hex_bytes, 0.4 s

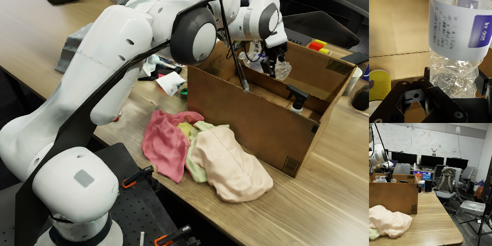R 340 645 911, 36 93 6, 59 -28 76, 64. Camera 845, 0 71 70, 100 0 0

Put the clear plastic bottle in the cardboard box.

88474DA3F800800800B9A
